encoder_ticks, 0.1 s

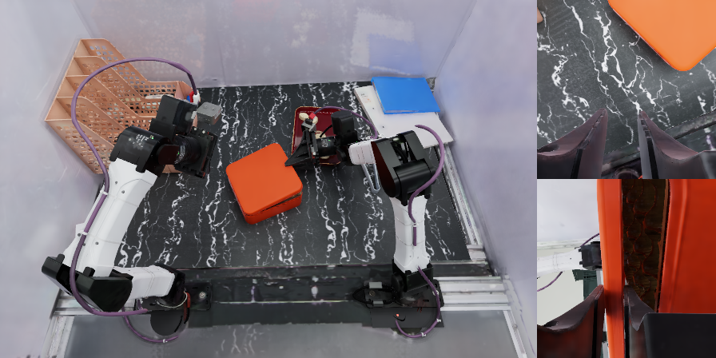R joints 17 126 70 23 -75 57, 362 -16 93, -7 99 -16, 5 -15 -99, 14. L joints -24 72 88 -71 -1 0, 247 197 268, 53 -23 -82, -40 -91 0, 26. Camera -195 21 954, 51 2 -86, -1 -100 -3
2239,3480,2848,2315,1199,2696,14,1771,2870,3051,1238,2038,2047,26

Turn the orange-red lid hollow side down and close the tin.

2230,3482,2836,2339,1199,2701,0,1771,2870,3051,1238,2038,2047,26
